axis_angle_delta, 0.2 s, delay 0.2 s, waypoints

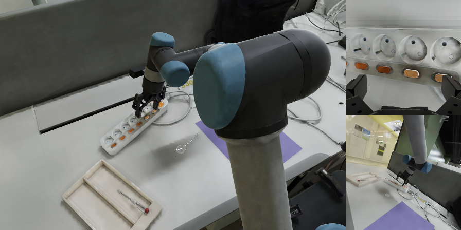R 659 143 80, -11 32 -94, 31 -89 -34, 85. Camera 77 339 853, 54 -28 -80, -47 -88 0

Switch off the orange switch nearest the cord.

position: 0.0 -0.1 -2.1; rotation: -0.15 0.99 0.01 0.5
